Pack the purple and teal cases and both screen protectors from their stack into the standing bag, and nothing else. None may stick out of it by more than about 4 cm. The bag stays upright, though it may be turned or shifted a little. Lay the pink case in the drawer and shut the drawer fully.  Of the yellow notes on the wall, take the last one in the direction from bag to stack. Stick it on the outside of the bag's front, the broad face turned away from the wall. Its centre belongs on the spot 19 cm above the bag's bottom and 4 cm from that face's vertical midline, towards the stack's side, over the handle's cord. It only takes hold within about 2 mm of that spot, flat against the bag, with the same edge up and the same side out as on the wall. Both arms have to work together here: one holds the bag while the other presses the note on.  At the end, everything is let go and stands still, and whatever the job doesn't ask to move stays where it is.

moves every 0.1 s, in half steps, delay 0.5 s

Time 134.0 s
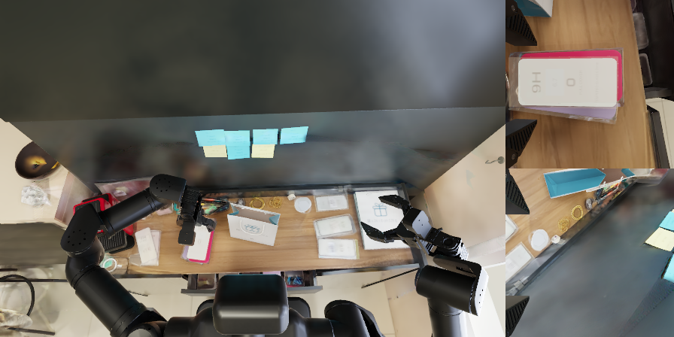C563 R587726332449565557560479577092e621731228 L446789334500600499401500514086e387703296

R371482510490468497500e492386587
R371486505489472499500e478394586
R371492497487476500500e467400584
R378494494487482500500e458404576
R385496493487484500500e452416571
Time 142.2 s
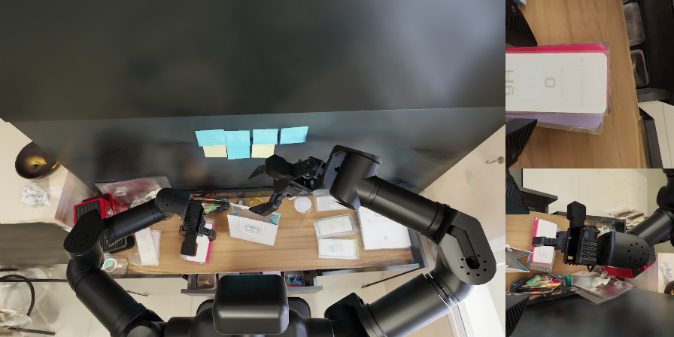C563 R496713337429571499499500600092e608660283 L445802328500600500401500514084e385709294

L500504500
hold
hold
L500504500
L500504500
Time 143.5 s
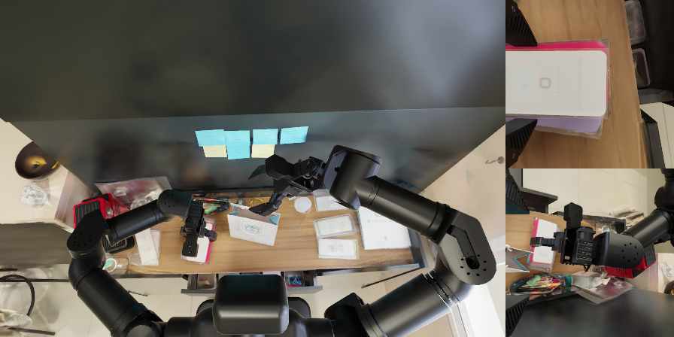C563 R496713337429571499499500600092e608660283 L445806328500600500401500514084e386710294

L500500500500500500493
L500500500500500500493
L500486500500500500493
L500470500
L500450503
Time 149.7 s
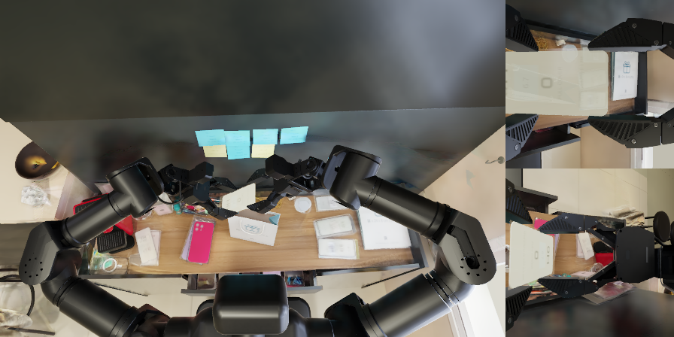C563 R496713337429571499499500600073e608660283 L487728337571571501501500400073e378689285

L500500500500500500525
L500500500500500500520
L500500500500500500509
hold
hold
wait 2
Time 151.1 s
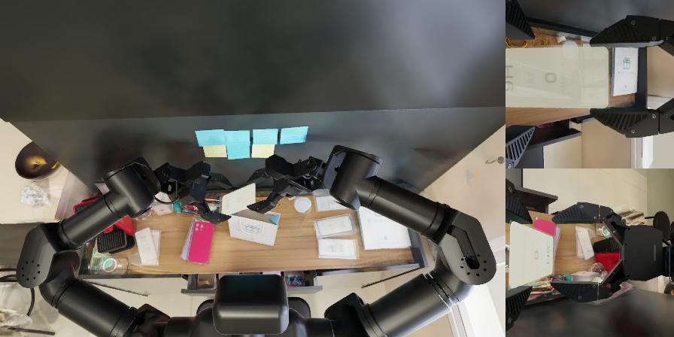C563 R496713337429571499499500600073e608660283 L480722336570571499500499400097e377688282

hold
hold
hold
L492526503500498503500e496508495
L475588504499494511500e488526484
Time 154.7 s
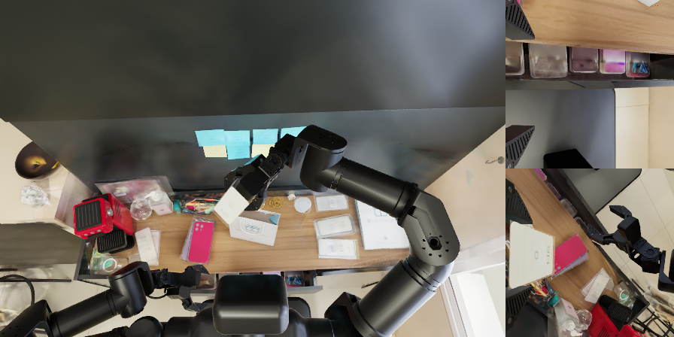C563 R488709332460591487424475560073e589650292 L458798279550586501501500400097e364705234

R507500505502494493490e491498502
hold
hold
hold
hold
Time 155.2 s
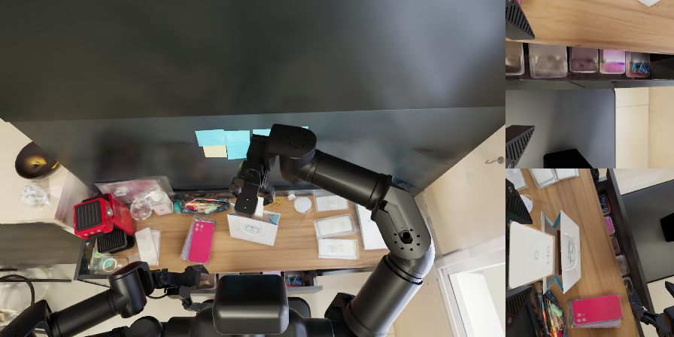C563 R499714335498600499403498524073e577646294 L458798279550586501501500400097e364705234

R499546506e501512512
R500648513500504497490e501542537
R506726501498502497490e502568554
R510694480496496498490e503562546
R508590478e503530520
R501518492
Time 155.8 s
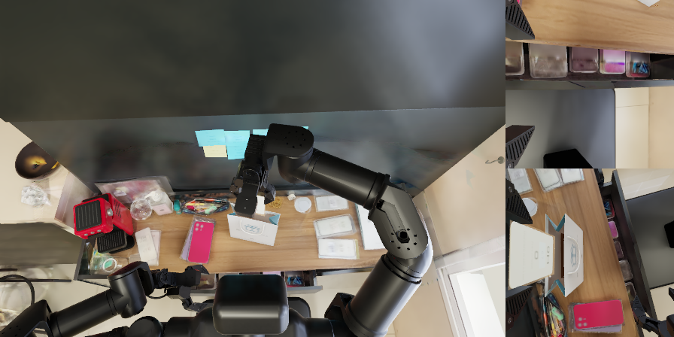C563 R499716337499600501403499523073e576648296 L458798279550586501501500400097e364705234

hold
hold
hold
R498510501 L500500500500500500460
R498520504 L500500500500500500460
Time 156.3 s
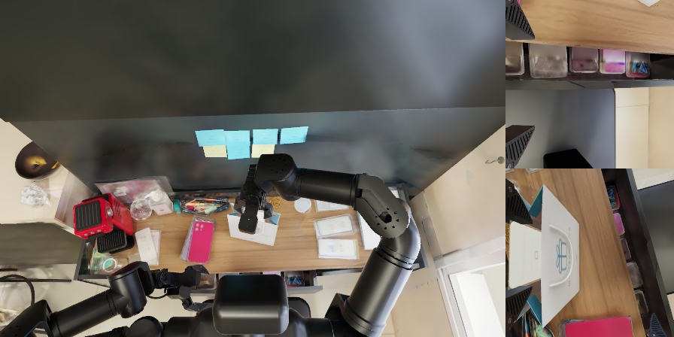C563 R500751336501600500403501523073e576657303 L458798279550586501501500400097e364705234

R500526500 L500512500500500500460
R500528500 L500522500500500500462
R502528499 L499528496498500501475
R503528498 L501528494497500500486
R502528496 L501528494499502498495
R500530497 L499528496
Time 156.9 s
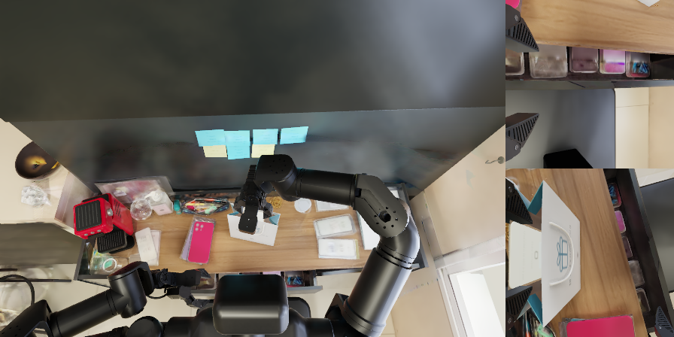C563 R500753337500600501403500523073e576658304 L458798279550587501501501400060e364705235

R502530499 L498528494
R503528498 L499528496
R503528498 L501530494
R500528497 L501528494
R500530497 L499528496
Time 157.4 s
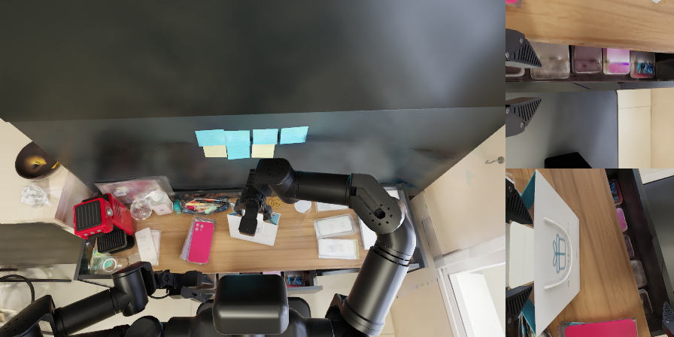C563 R499759337500600501403500523073e575660306 L458804279550586501501501400036e364707238

R500528497 L500528497
R503528498497500500490 L499518496498500501470
R503528498 L499508496498500501470
R503528500496500501490 L500504497500500500479
R501528502493500501490 L502502499500500500492
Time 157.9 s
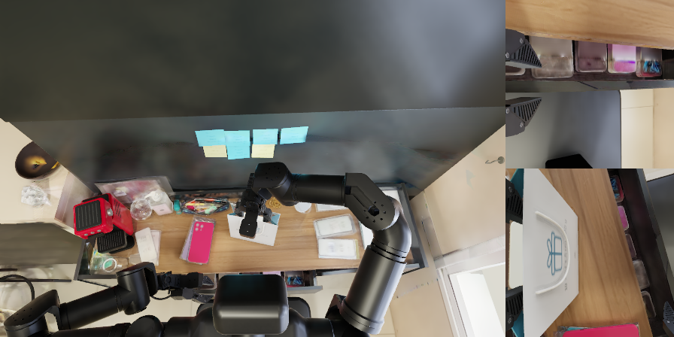C563 R499765337500600501403500523073e574663307 L458810279550586501501501400036e364708242

R501528502493500501490 L502502499500500500492
R501528502 L502502499500500500492
R501518502497500500516 L500502487
R502506499497500500516e507516505 L500502477
R502502499500500500512e510512503 L501502466
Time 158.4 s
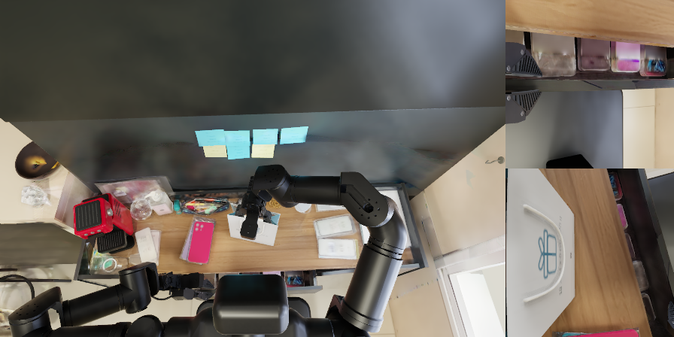C563 R500772337499600498403500523073e573666309 L458813279550587501501500400016e364709244

R498500501501500502506 L500502462
L502502463
L502502463
L502502463
L502502463
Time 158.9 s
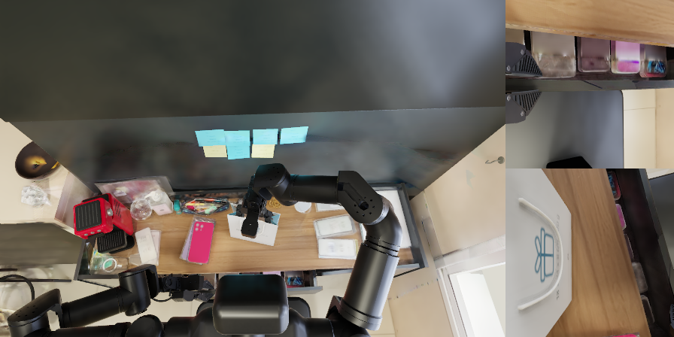C563 R500776337499600495403500523086e572671311 L458813277550587502501502400016e364709242

L502502463
L500502462
R500490500 L500502462
R500480500502500499500 L500502462
R500474500504500499500 L502502463
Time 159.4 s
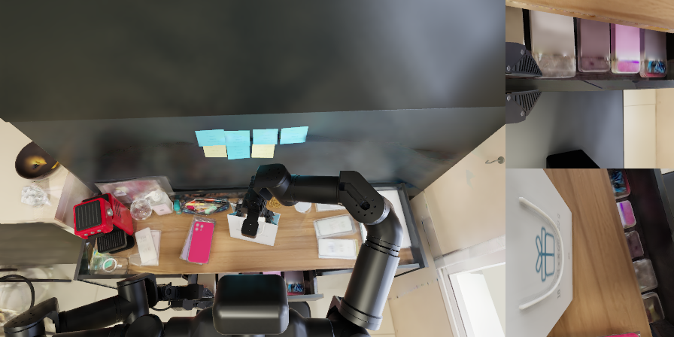C563 R500776337499600495403500523087e573671311 L458813270550587502501502400016e364707238

R500472500 L502502463
R500472500504500499500 L502502463
R500472503 L500502462
R498472501504500499500 L500502462
R500474503 L502502460
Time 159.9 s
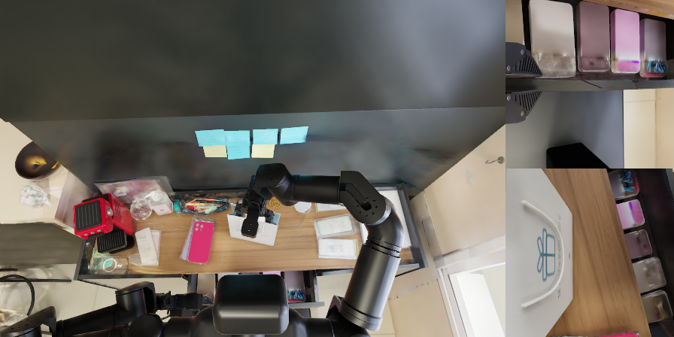C563 R500773337499600497403500523087e573669311 L458813263550587502501502400016e364705233

R500472500 L500502462
R501472502 L500502462
R500472500 L501502472497500500524
R500474500 L502502483497500500524
R498484501 L501502492497500500519
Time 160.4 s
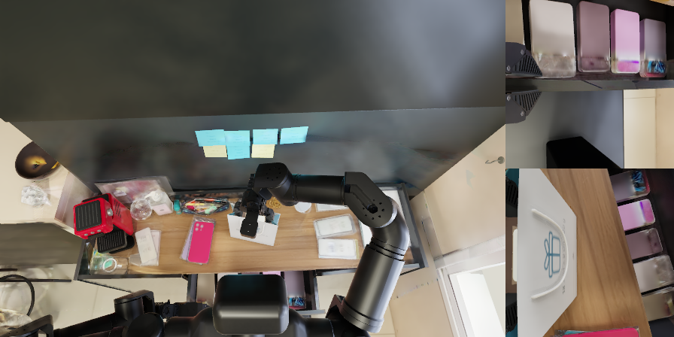C563 R500767337500600500403500522087e575666309 L458813256550587502501502400016e364703230

R498484501 L500502497497500500507
R500482500
R500480503
R500478503 L497490500
R500474503 L499480498
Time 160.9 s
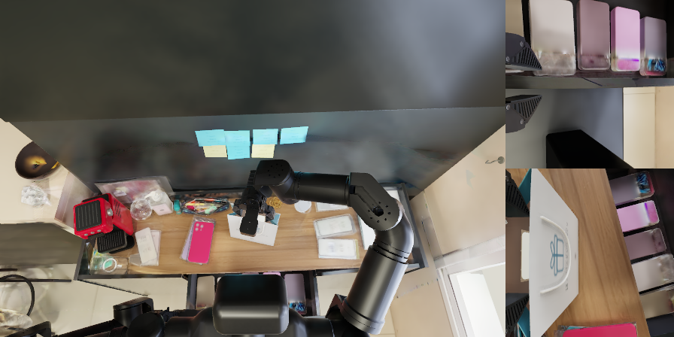C563 R500761337500600500403500522087e576663307 L458813252550586501501501400036e365702228

R498472504 L503474500
R498472504 L504474499
R500472503 L502474499
R500472503 L502474499
R500482503 L502484499
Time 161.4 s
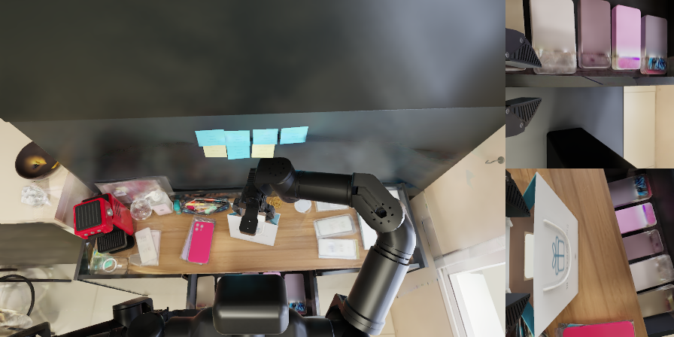C563 R500757337500600499402500522087e576661306 L458812252550587501501500400037e365701227

R500492503 L503494500
hold
hold
hold
hold
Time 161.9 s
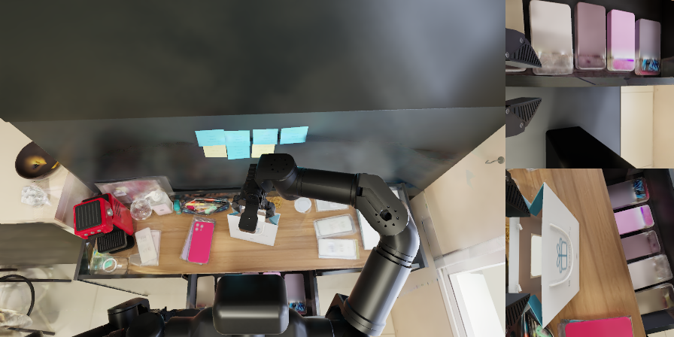C563 R500751337500600500402500522087e577660305 L458807252550587501501500400037e366697222

hold
R498496501500504503500e502498499
R492488499496512508500e509498495
R484480500494522515500e518496491
R477468500490530523500e527496486
R474456503487538528500e536496482
R476446509485546532500e543496477
R479438512483550534500e547496473
R486432518480554533500e551498470
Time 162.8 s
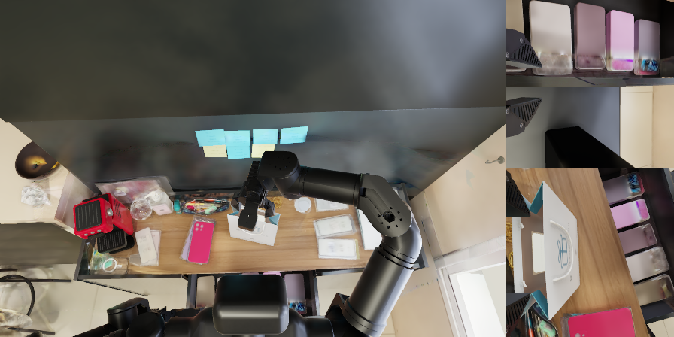C563 R498748337494600497405495531087e580659303 L458806252550587500501500400037e366696222

R495432519478556533500e551500468
R505434519476556531500e552504466
R514440517477552529500e551506465
R520448512477550526500e548506464
R525456506476544521500e542508467
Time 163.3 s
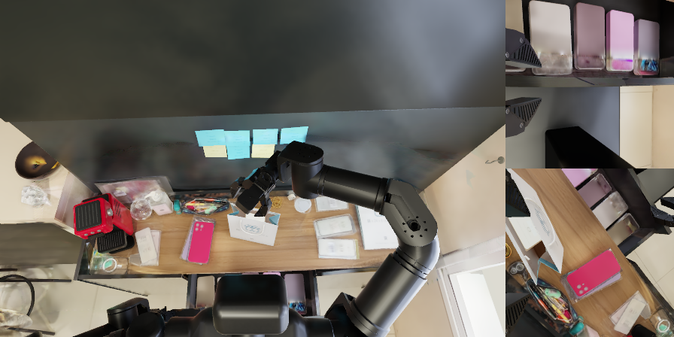C563 R491734339462592491432478570087e590658297 L458806252550587500501500400037e366696222

R526464497477538516500e538510470
R523472494480532513500e531510475
R518480491483524511500e525508477
R517488492485516507500e518506484
R511496494492510503500e511504491
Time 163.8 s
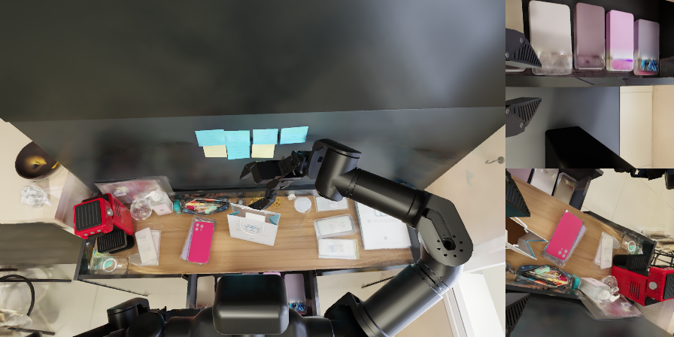C563 R494720343438578496474484595087e601659290 L458806252550587500501500400037e366696222

R504500499e505502496
R502502496
R500504497
R500504497
R500504497
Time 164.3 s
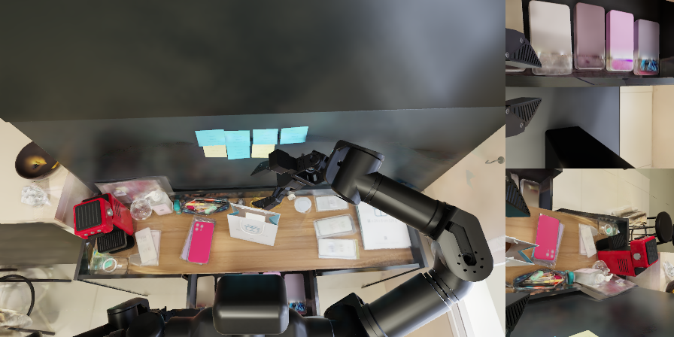C563 R499713342429571500499499600087e608661284 L458806252550587500501500400037e366696222

hold
hold
hold
L494484525
L488470550
L484466571
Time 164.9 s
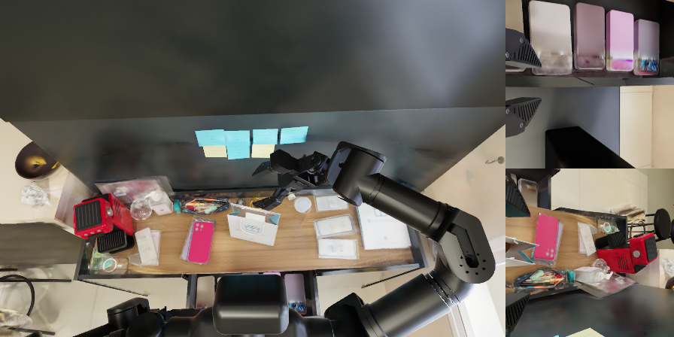C563 R499714341429571500499499600087e609662283 L458806252550587500501500400037e366696222

L489480547
L488482550505502503511
L486476557502502506511
L484470574505502509509
L490482549504502505500
L490484551505504506524
L486482560501506512523
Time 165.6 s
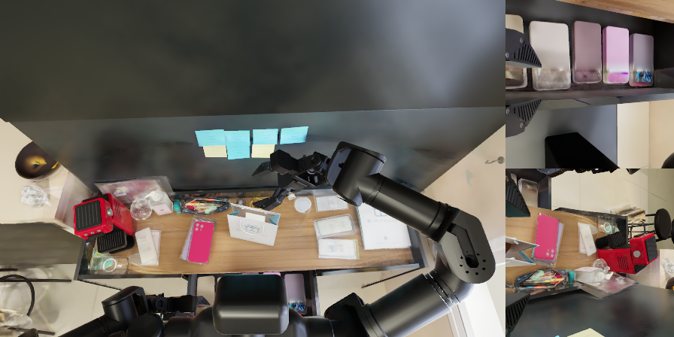C563 R499714341429571500499499600087e609662283 L456799262550586499501498400039e366697221

L485476578506508513517
L490484551505504509507
L488490553505512506515
L485488562502524509514
L487490561505520509510
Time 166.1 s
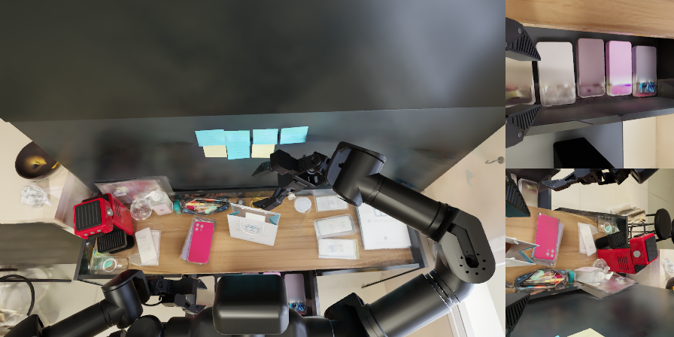C563 R499714341429571500499499600087e609662283 L453794275544590497497498400064e365702229

L491494553505522506510
L491498550504532505507
L489500554505534503508
L490502549504534505505
L490504546504534505505
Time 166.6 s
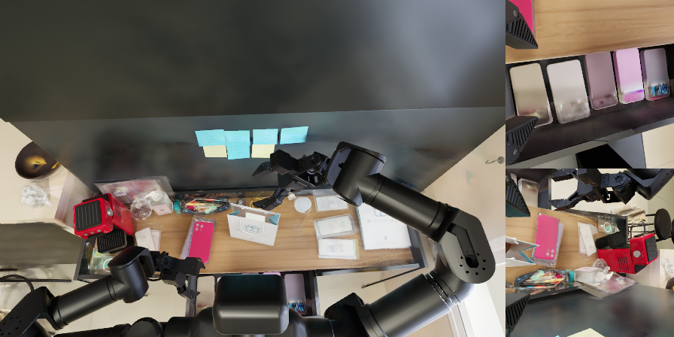C563 R499714341429571500499499600087e609662283 L451790289537593494483500402082e364706245

L492504545502536503500
L491506540502534503500
L492506542504534502500
L491506537504536502500
L491506537502536503500
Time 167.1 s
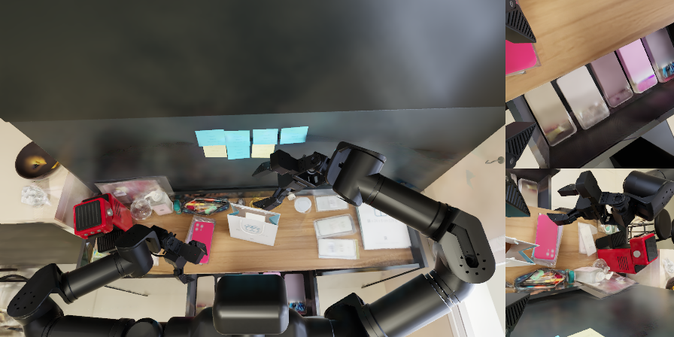C563 R499714341429571500499499600087e609662283 L449790299530594485451501413092e366708259

L493508536502534503500
L493508536504534502500
L492508535501534502500
L492508535501534502500
L492508535502536503500
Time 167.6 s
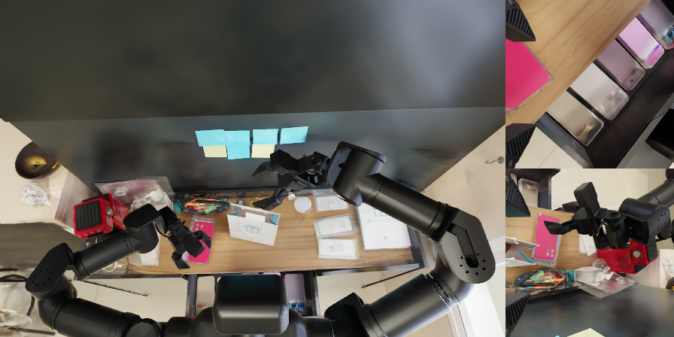C563 R499714341429571500499499600087e609662283 L448791307523595478427502432093e370710271

L493508533502536503500
L494508535502536503500
L492508535502534503500
L492508532501532502500
L493508526501526502500
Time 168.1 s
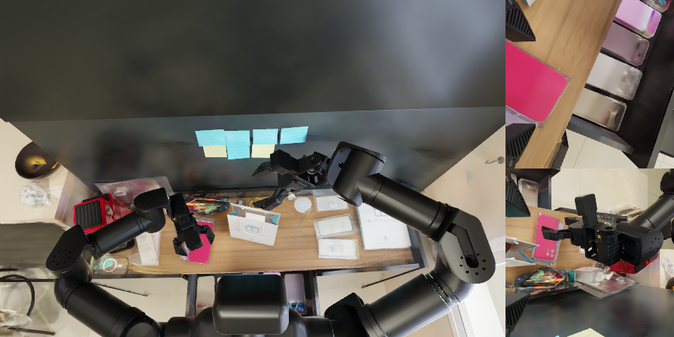C563 R499714341429571500499499600087e609662283 L447793315513596474408502461093e378711284

L495506522501520502500
L496504514501510502500
L494502512501510502500
L496502514501516502500
L496504518501516502500
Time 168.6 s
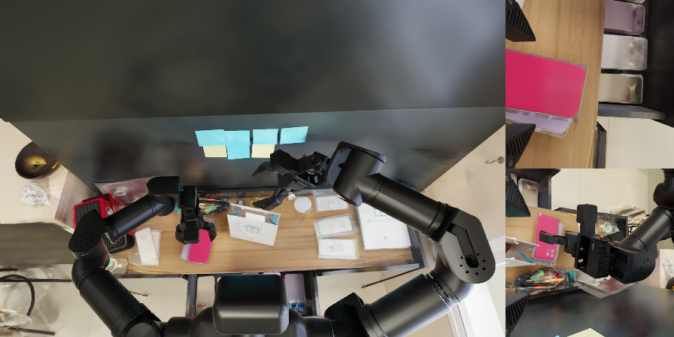C563 R499714341429571500499499600087e609662283 L446795323502596473400501495093e388712296

L495504517501516502500
L494504512501510502500e516486513
L497502505e506484508
L494500505
hold
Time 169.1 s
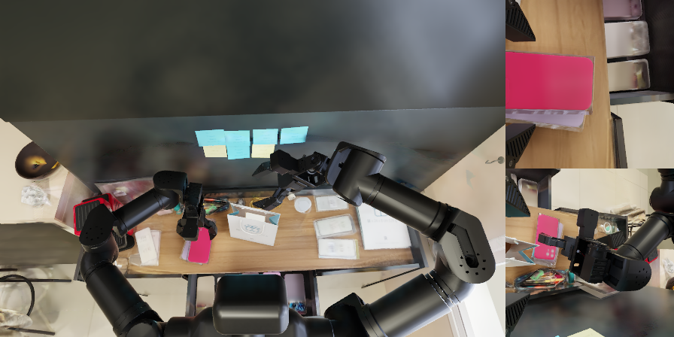C563 R499714341429571500499499600087e609662283 L446795325499596473400501508093e392713300

hold
hold
L503520490500496500500
L505540478500492500500
L504546476
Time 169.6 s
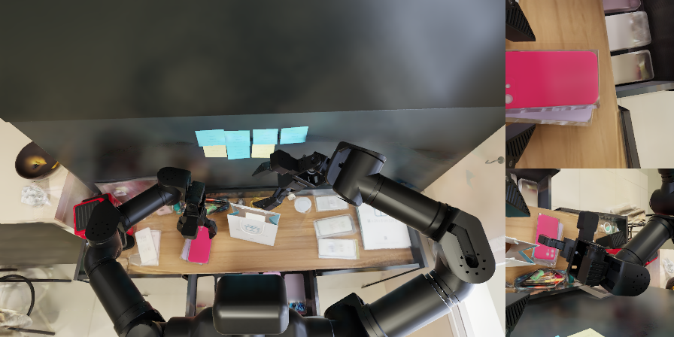C563 R499714341429571500499499600087e609662283 L445796327496596474401500514093e395712302

L502540486
L501532494
L502524496
L502512499
L502504499
L500502500500500500493
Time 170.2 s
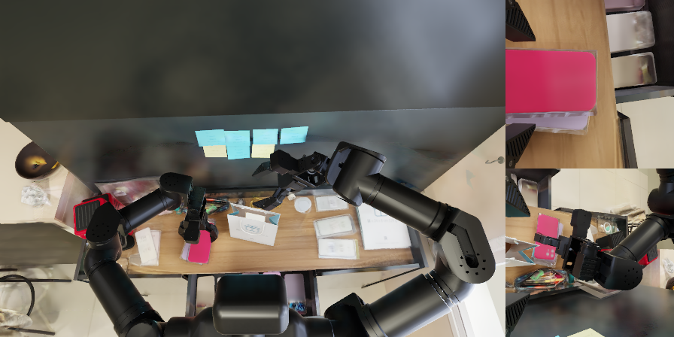C563 R499714341429571500499499600087e609662283 L445804324497597474401500511093e395714301

L502502499500500500493
L502502499499500498486
L502502499499500498486
L500500500500498500486
L500500500500500500486
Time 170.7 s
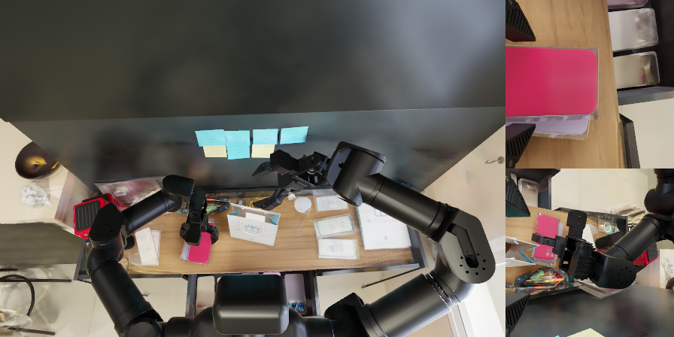C563 R499714341429571500499499600087e609662283 L446806324497597474401500510093e396716301

L499500498500500500488
L499502498500500500490
L499502498500500500492
L499502498500500500493
L499502498500500500493
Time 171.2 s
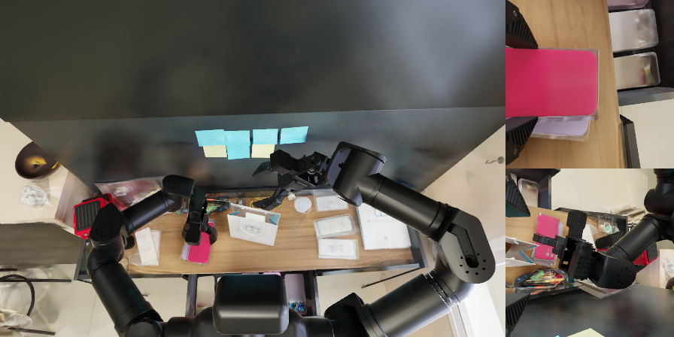C563 R499714341429571500499500600087e609662283 L446806324497597474401500510077e396716301

L499486498
L499472498
L500450503
L502434506
L501456507
L499484506
L500496503
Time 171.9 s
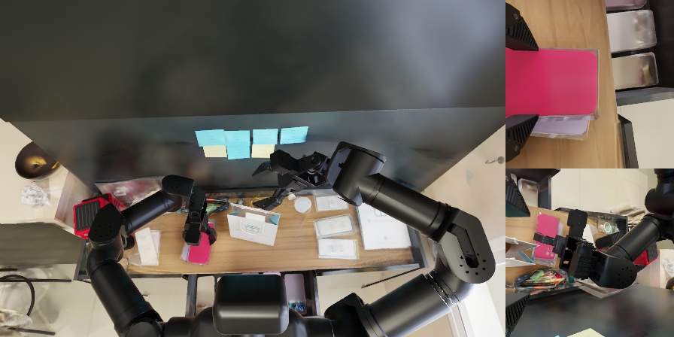C563 R499714341429571500499500600087e609662283 L446804323497596473401500511075e395715301

hold
L500498503
L500498503
hold
hold
